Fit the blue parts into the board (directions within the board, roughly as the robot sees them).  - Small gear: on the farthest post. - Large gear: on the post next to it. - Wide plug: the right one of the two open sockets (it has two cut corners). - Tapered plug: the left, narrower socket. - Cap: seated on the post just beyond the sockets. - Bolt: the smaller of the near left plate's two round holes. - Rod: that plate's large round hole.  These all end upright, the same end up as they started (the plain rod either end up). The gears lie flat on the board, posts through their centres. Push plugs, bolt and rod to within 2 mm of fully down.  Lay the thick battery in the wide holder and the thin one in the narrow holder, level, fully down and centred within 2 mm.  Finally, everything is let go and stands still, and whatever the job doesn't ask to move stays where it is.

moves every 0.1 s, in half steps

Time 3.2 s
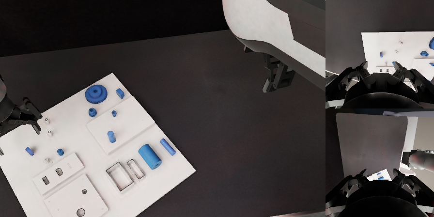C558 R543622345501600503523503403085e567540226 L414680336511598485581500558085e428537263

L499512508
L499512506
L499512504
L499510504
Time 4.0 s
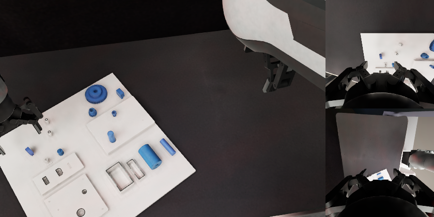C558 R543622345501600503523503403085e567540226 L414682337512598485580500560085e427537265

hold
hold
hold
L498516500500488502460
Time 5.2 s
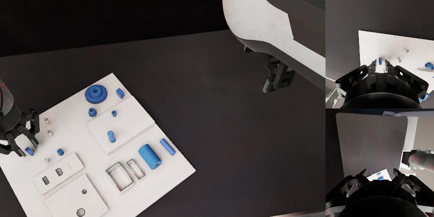C558 R543622345501600503523503403085e567540226 L415691338512598487572500569028e423541271

L494502497
L494502497
L494502497
L496502497
hold
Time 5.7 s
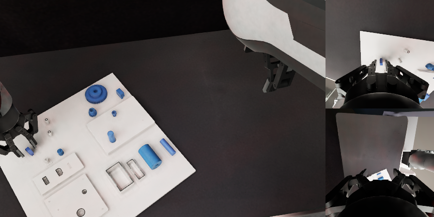C558 R543622345501600503523503403085e567540226 L414691338512598487572500570028e423541271

hold
L504502499
L504502499
L504502499
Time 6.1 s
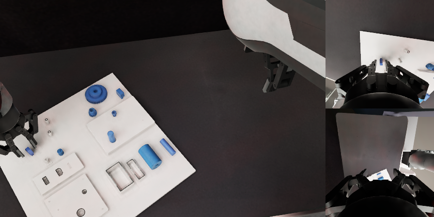C558 R543622345501600503523503403085e567540226 L414691338512598487572500569028e423541271

hold
hold
hold
hold
L500500500500500500472
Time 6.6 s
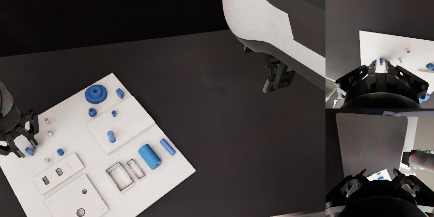C558 R543622345501600503523503403085e567540226 L414691337512598487572500569028e423541272

L500498500500500500472
L500498500500500500476
L500498500500500500485
L500498500500500500491
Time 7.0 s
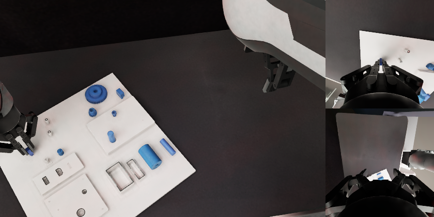C558 R543622345501600503523503403085e567540226 L414691337512598487572500569009e424541271

L500498500500500500491
L500482500500500500491
L500464500
L508446487500502498491
L519430475501504494491
L538438446502508486491
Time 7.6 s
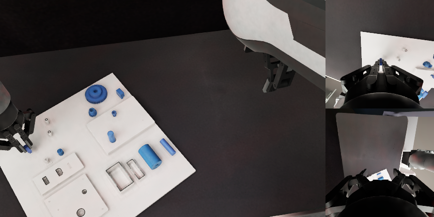C558 R543622345501600503523503403085e567540226 L414687337513598488573499569009e425539268

L552450424505512483491
L564466404506514479491
L567476394506516477491
L559494405506514479491
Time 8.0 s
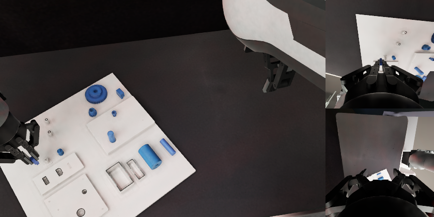C558 R543622345501600503523503403085e567540226 L422684327523597490576489563009e430535260

L551508418505512483491
L536518445504508489491
L524524470503506494491
L516516489
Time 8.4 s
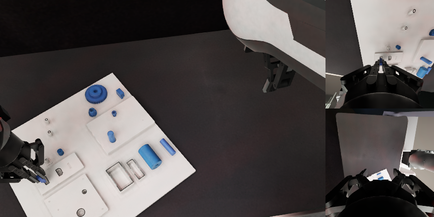C558 R543622345501600503523503403085e567540226 L426687318528596490578484560009e432534257

L512510500
L511506504
L511504504
L511504504
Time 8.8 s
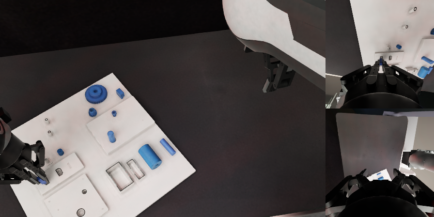C558 R543622345501600503523503403085e567540226 L427688318527596490579483559009e432534257

L511504504
L510504504
L506504503
L500502500
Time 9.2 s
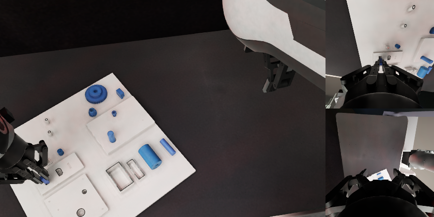C558 R543622345501600503523503403085e567540226 L428688318528596491579483559009e432535258

hold
hold
hold
hold
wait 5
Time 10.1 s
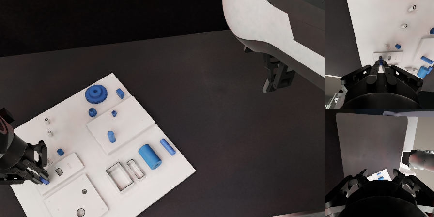C558 R543622345501600503523503403085e567540226 L428688318528596491579483559009e432535258

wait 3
L502504502
L502508502
L502512502
L502514502
L502512502
L502510502
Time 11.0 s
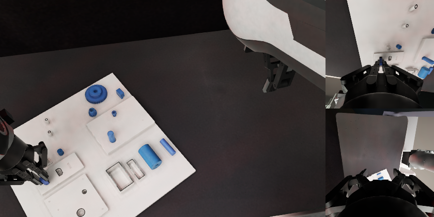C558 R543622345501600503523503403085e567540226 L427689318528596491579483559009e431535259

L499506504
L497506506
L495506507
L491506506
L491506505
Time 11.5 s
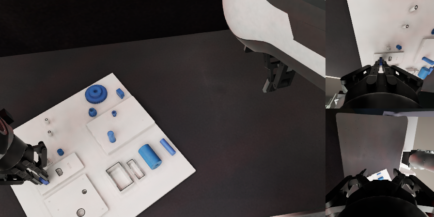C558 R543622345501600503523503403085e567540226 L427689318528596491579483559009e431535259

L491506505
L493506503
L495504503
L495504503
L495504503
L496504501
L496504501
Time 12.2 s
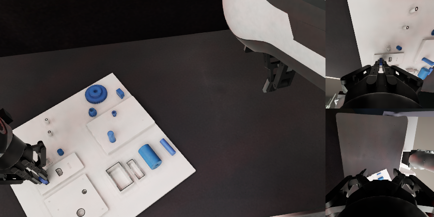C558 R543622345501600503523503403085e567540226 L427690318528595491578482559009e431535260

L496504501
L496502501
L496500501
L496500501
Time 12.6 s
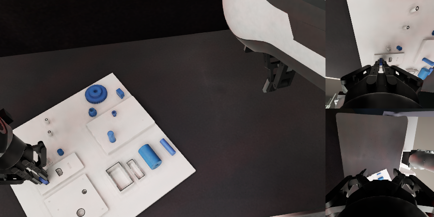C558 R543622345501600503523503403085e567540226 L427690318529595491578482559009e430535260

L496500501
L496500501
L496500501
L496500501
L496500501
L502500500499500506491
L508500499496498511491
L508502499495498517491
L510502500494498521491
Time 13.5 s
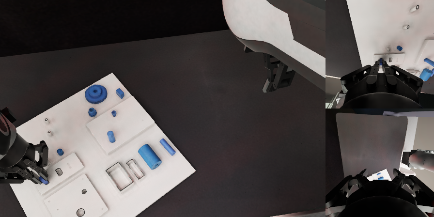C558 R543622345501600503523503403085e567540226 L427690318524596488580487559009e431536261

L510504500496496522491
L510504500498496522491
L508506499499496520491
L508506499499496518491
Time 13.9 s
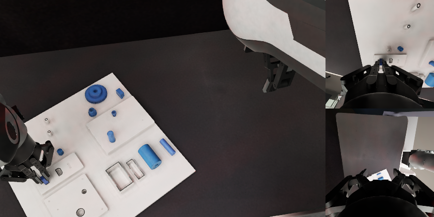C558 R543622345501600503523503403085e567540226 L427691319515598486581496558009e432536261

L508508499500496512491
L506510499501496508491
L507508497501496504491
L507504497501496504491
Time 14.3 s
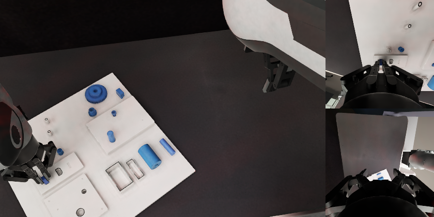C558 R543622345501600503523503403085e567540226 L427692319512598485581499558009e431536262

L507504497
L507504497
L507504497
L507504497
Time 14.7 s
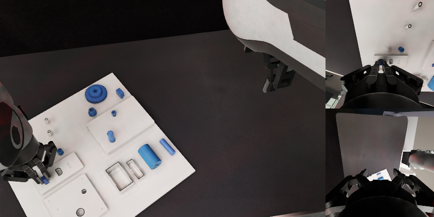C558 R543622345501600503523503403085e567540226 L427692319511598485581500559009e432536262

L507504497
L507504497
L507504497
L507504497
L507504497
L507504497
L507504497
L504502499502498502514
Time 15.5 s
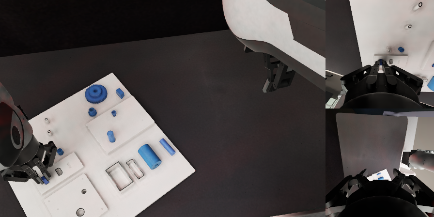C558 R543622345501600503523503403085e567540226 L427692319511598485581500559009e431536262

L502500498502498502514
L502500498502498502514
L504498499502498500511
L510482492
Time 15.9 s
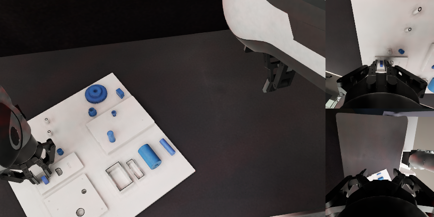C558 R543622345501600503523503403085e567540226 L426692320510599487580500560023e431536262

L514466490
L519442497
L522422502
L531422522503498505509
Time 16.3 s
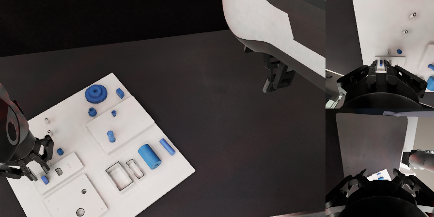C558 R543622345501600503523503403085e567540226 L425688322509599488580500559024e433535259

L540432539509498508509
L549454555514498513506
L552472564516498515500
L546498561514498513500
